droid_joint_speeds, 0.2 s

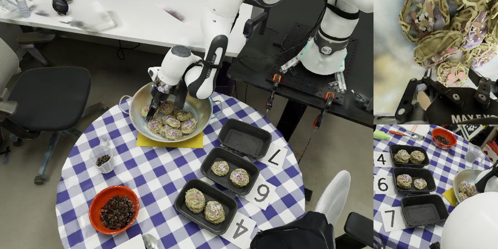R joints -53 67 0 -94 -8 187 28, 444 -559 22, 27 -33 -91, 93 32 17, 88. Camera 1042 -60 958, -53 -28 -80, -47 88 0

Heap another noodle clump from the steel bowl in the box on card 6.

[0.01, -0.01, 0.00, 0.00, 0.00, -0.01, 0.00, 0.45]
